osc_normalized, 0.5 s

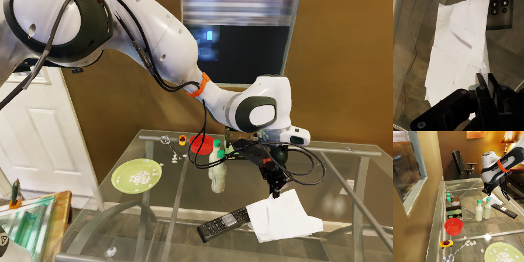R 726 -85 86, 4 -25 -97, 7 97 -25, 9. Camera 333 -388 546, 35 80 -50, 92 -39 1

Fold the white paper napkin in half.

[0.138, 0.038, -0.154, -0.076, 0.032, 0.080, 1.00]
